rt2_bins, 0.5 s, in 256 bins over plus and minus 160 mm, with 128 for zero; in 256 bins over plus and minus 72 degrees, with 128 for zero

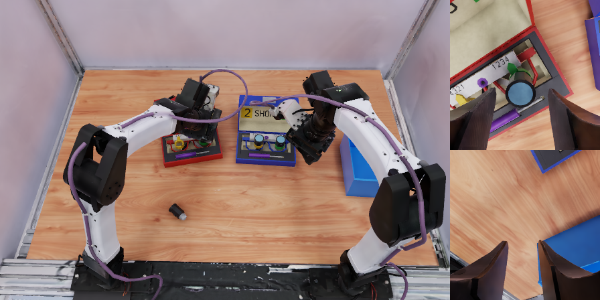R 295 -211 155, 15 20 -97, 83 -56 1, 35. L 411 91 73, 51 -22 -83, -35 -94 3, 56. Camera -184 -10 942, 53 3 -85, 3 -100 -2

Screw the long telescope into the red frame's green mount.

0 128 128 128 128 128 128 158 128 128 128 128 128 128 97
